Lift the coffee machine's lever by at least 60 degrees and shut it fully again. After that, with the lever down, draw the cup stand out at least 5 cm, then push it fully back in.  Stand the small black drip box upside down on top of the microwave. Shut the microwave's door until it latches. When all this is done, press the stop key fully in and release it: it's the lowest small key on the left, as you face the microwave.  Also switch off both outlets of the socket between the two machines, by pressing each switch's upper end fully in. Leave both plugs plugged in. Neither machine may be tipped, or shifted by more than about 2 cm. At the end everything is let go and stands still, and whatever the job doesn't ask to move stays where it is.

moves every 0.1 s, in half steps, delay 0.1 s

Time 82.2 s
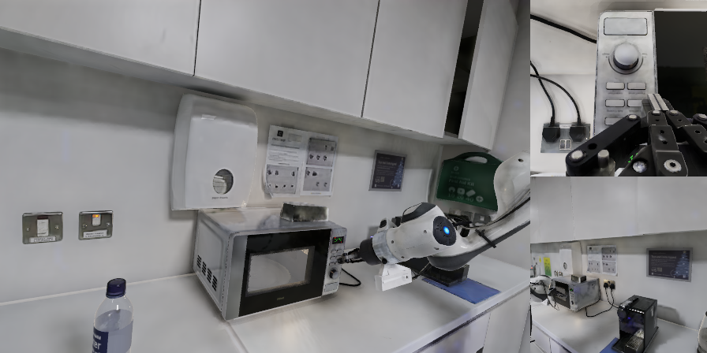C505 R567582459459556572414502449000e685486384

R483534522494498502500
R478532521494498502500
R476526520494496502500
R472522517497496503500
R472520517497496503500
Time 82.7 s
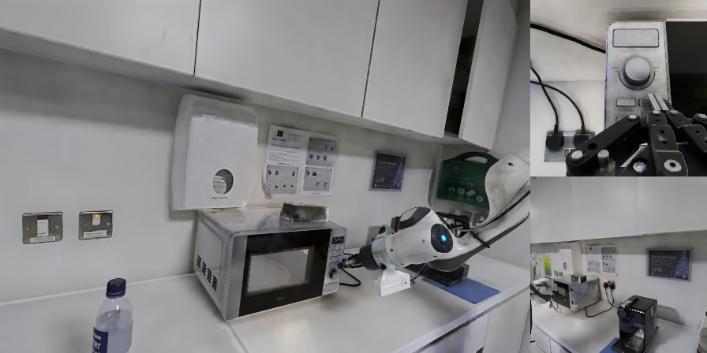C505 R569587463459557572414502449000e683486388

R472518517
R473518519
R476514516
R476510511
R478506509
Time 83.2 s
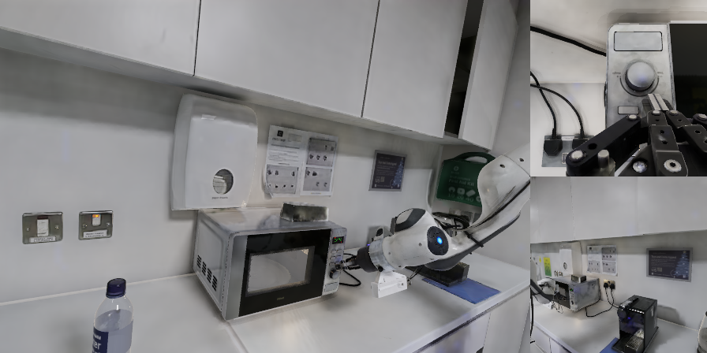C505 R568589465459557571414502449000e681486391

R479504506
R479504506
R479504506
R482506505
R487506505
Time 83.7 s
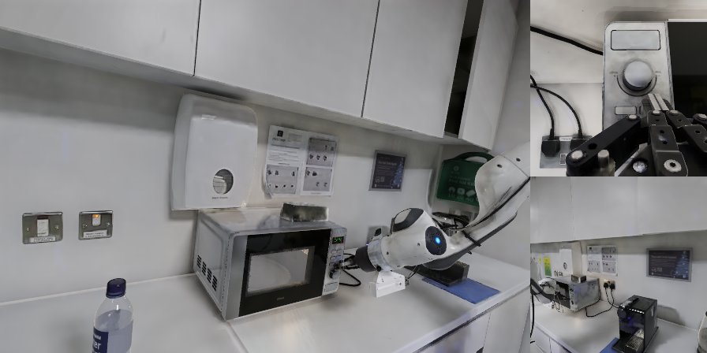C505 R566589465458557571414501448000e680486392

R493504503
hold
hold
R504496500
R504496499
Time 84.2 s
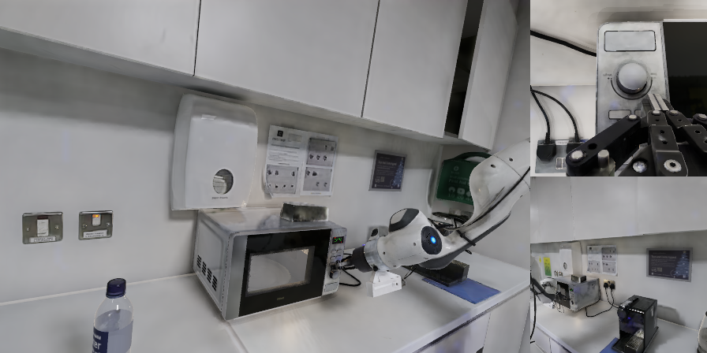C505 R565590466457557570415500448000e678487394

R504496499
R504498499
R504498499
R504498499
R504498499
R503498497
R503498497
R503498497
R503498497
R503498497
R503498497
R503500497
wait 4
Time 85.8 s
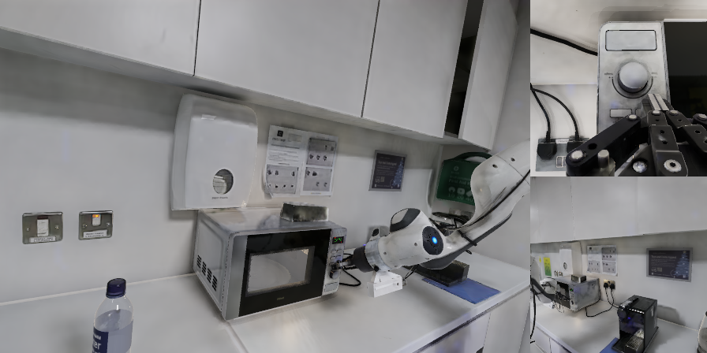C505 R565590466457557570415500448000e679486394

hold
R497500508
R494500511
R491500516
R486498518
R482498520
R478500521
R475502525500500500500
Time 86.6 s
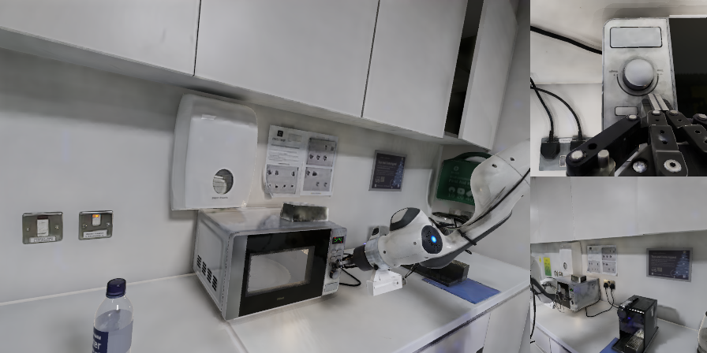C505 R566590467458557571414500449000e679486394

R476502526
R475502525
R475502525
R475502525
R475502525
R475502525
R475502525
R475502525
R475502525
R492500501
R511498479
R538486477
R565474479
R576466486
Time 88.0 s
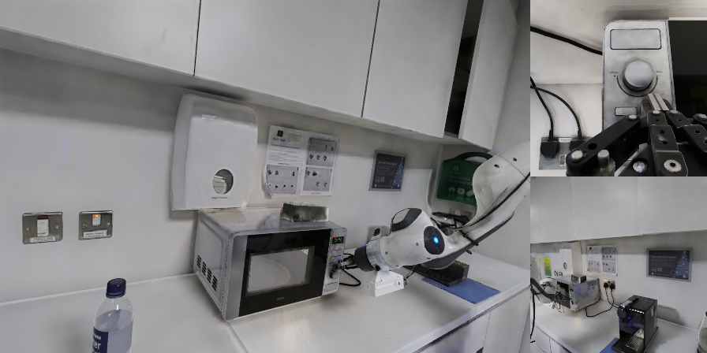C505 R567589466458557571414500448000e680486392

R582458507497500499500
R581454527
R580454542496498495500
R561466537
R558468540496498495500
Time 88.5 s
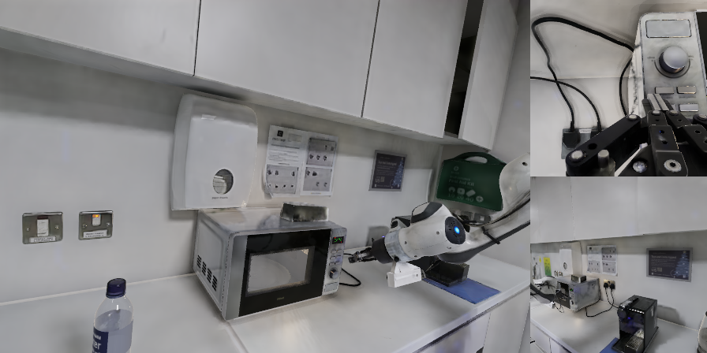C505 R580582469458557570414499449000e690486382

R557468542496498495500
R565464552496498495500
R552472542
R547470550498496494500
R543468556498496494500
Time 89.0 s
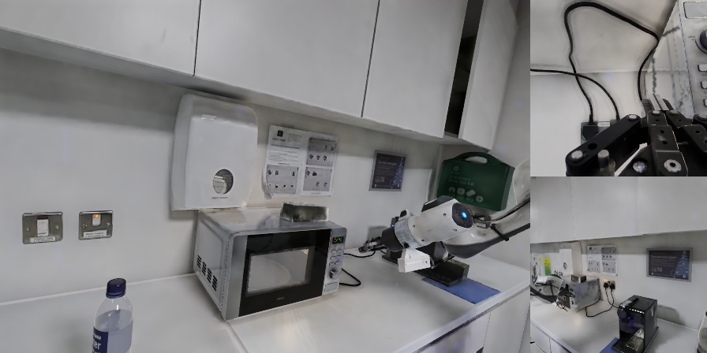C505 R591576477458559569414498449000e695487378

R544462569498496494500
R535472557499496496500
R522474564499496496500
R509472574499496496500
R502466589498494494500
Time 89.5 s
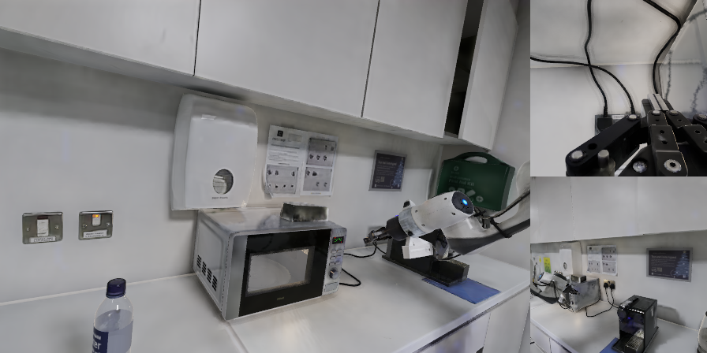C505 R597570487459560569414498450000e697487379

R493476576498494494500
R474484578498492494500
R459490584498494494500
R449488597498494494500
R454494582498494494500
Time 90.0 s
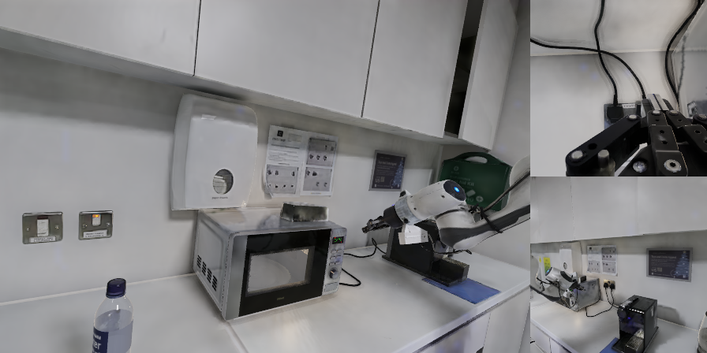C505 R598563498459561568414498449000e697486385

R448498588498494494514
R445498592498496494500
R438494601500496494500
R449498584499496492490
R446500587499496492490
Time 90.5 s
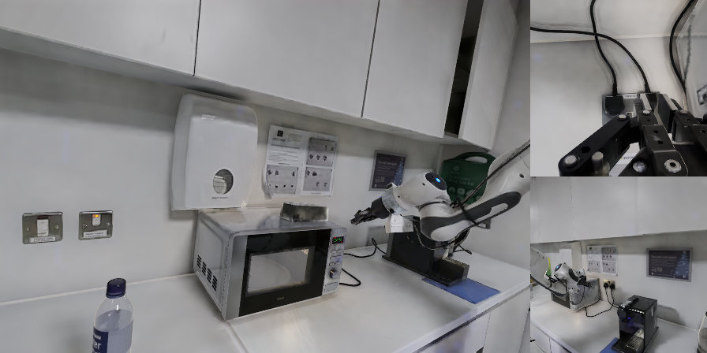C505 R591559511458561567414497449013e692485395

R445500592499496492494
R440496600501496491500
R451502585501498491500
R447502586501498491500
R445502592499498492500
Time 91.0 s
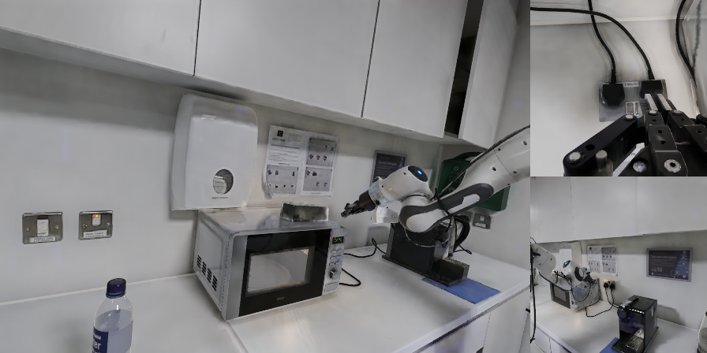C505 R584556523458562566415497448005e685487404

R443498597499496492495
R449502584501496491514
R452506576501496491500
R455508568501496491500
R458508563499498492494
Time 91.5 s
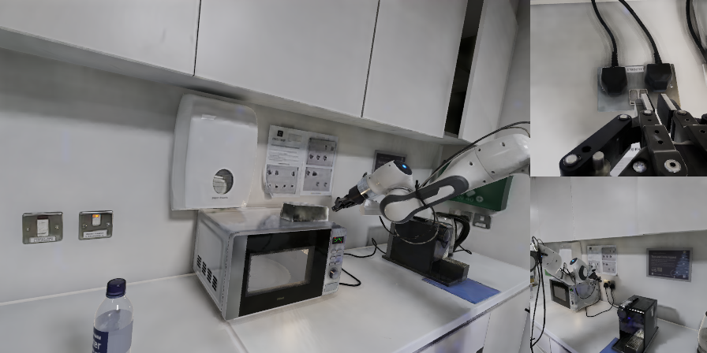C505 R578553535458563566415498448016e677489411

R461510555500498494488
R465512550500496494491
R470514544498496494500
R475516542498496494500
R477514541498498494500
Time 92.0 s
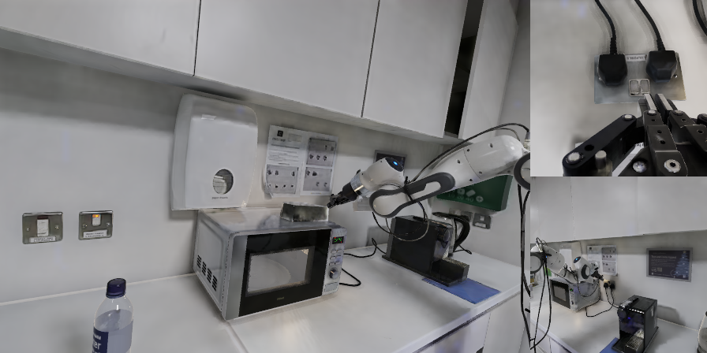C505 R574552541458563566415498448006e673491416

R479516540498498494500
R481516539498498494500
R483518534498498494500
R485520529500496494500
R488522524498496494500
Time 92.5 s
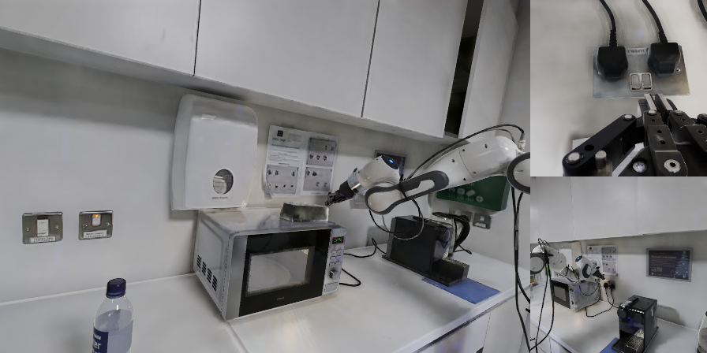C505 R572551544459563566415498448006e671492418

R489522521498496494500
R491520521
R493520520
R492518518
R494514513
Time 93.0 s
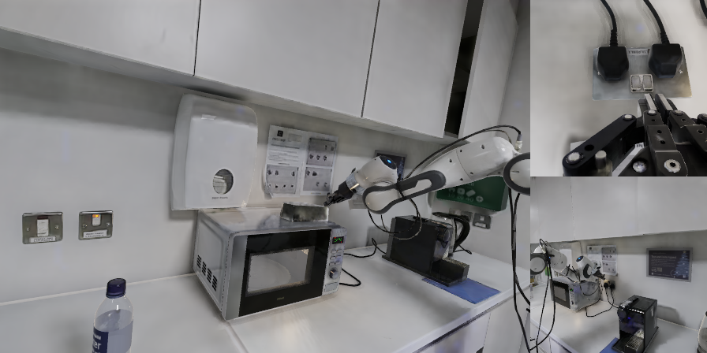C505 R571552545459564565415499447006e670493419

R495506508
R498500501
R501496497
R502496495
R502498495
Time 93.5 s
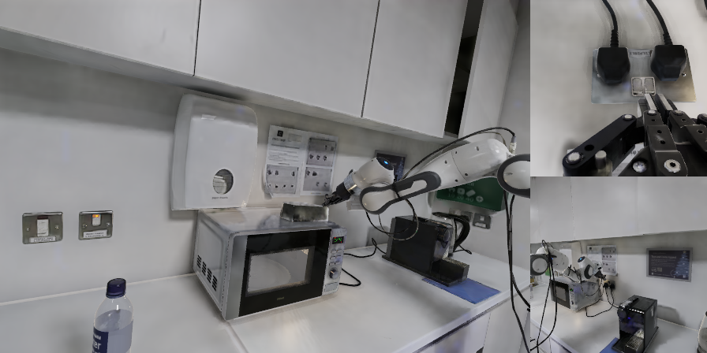C505 R570554547459564565416500446006e668494421

R504498494
R504500494
R504500494
R504500494
R504500494
R504500494
R504500494
R504500494
R504500494
R503500497
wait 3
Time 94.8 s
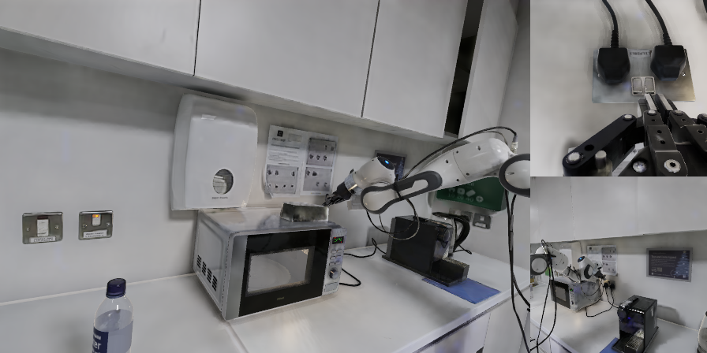C505 R571553547459565564416500446006e669494421

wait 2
R491522510
R486540518
R484542519
R475540531
R472532539
R468524544506502504500
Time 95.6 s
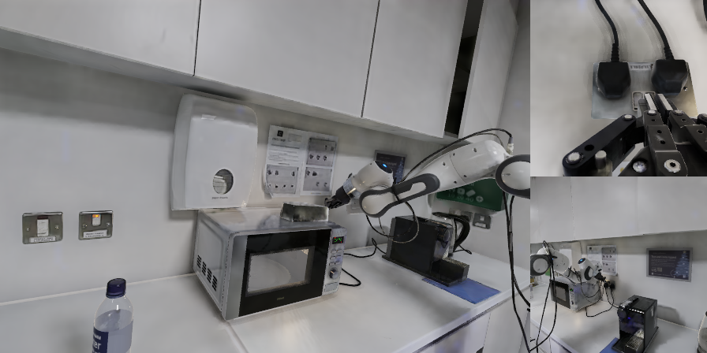C505 R570559547460567563416500446006e667495422

R467518547506502504500
R468514546506502504500
R467512543506500504500
R468510540507500506500
R470510539505500507500
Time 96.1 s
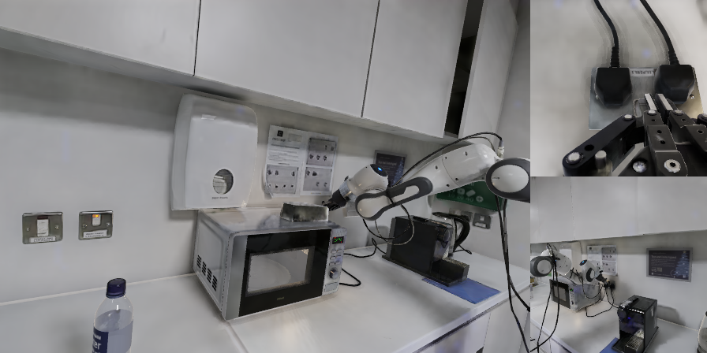C505 R568563550461567563416501446006e664497425

R470510539504502505500
R476508537504502505500
R478504532504502505500
R481502529504502505500
R484500525504502505500
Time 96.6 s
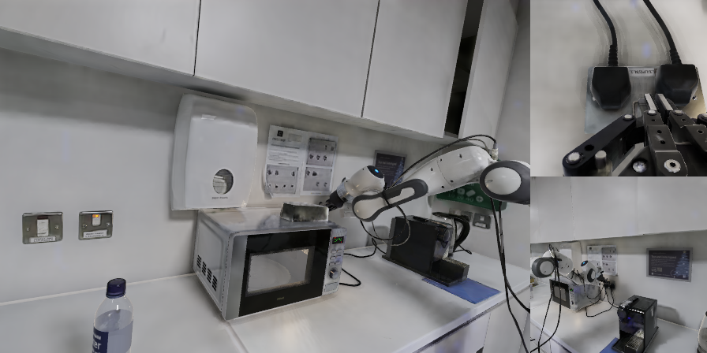C505 R566564552460566563416501446006e663499427

R484500525504502505500
R486502525504502505500
R487502522
R489504515
R493502509
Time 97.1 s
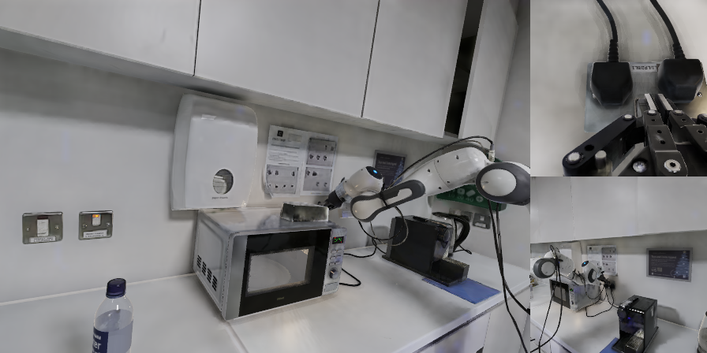C505 R565564555460565564415500447006e661500429

R494498502
R499496498
R500496496
R502498495
R505500496
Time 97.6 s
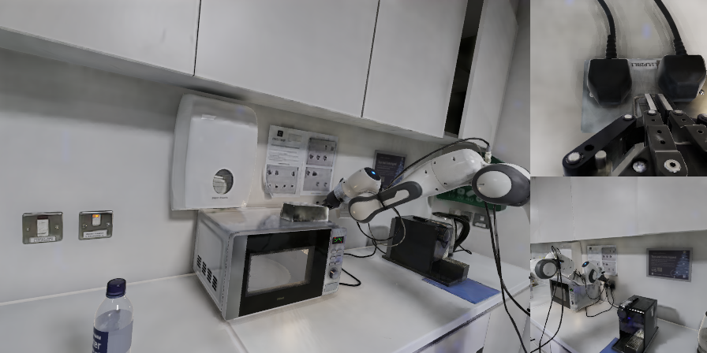C505 R564564556459564565415500447006e660501430

R505500496
R505500496
R505500496
R505500496
R505500496
R505500496
R505500496
R505500496
R505500496
R505500496
R505500496
R503500497
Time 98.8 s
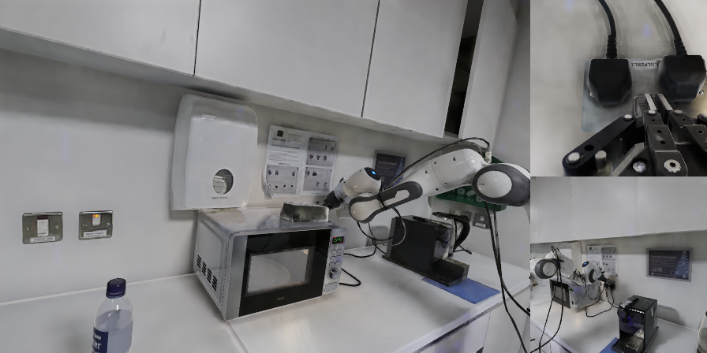C505 R564564556459564565415500447006e660501430

R500500504
R494502511
R494502511
R489502517
R487500522
R486500525501500502500
R481500529
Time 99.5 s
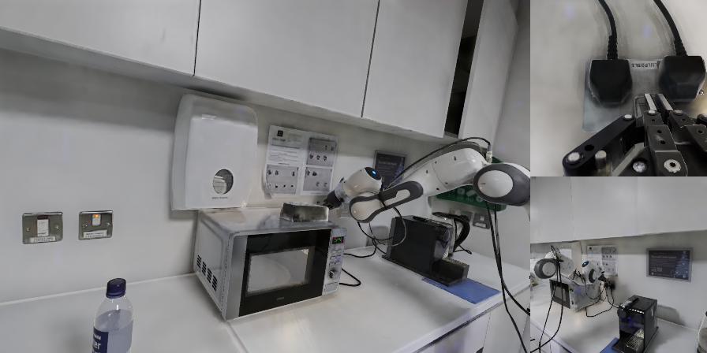C505 R564564556459564565415500447006e661501430

R478502532
R476504533
R477506530
R478506526
R479506523
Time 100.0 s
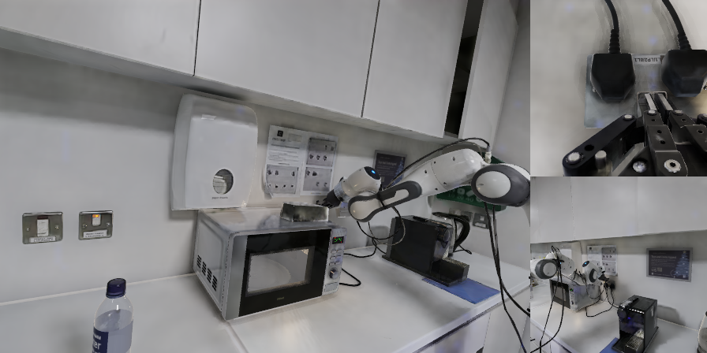C505 R564563557460564566415500447006e660501430

R481506522
R481504522
R481504522
R500500500500500500500
hold
R501500497
hold
R510498477
R521496455500498500500
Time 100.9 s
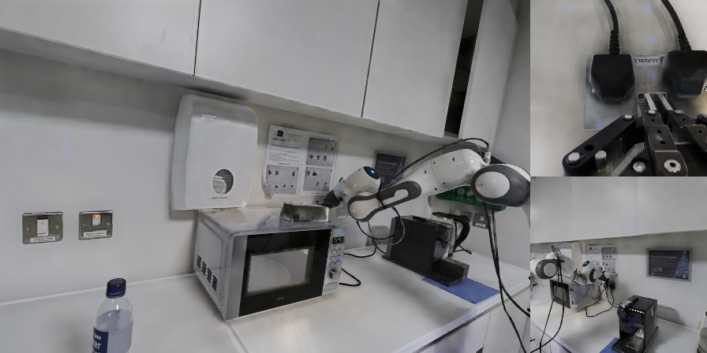C505 R564564557460564565415500448006e660501430

R530482444500498500523
R533466440501498502523
R535454441501498502539
R534450444501500502530
R533452447501500502539
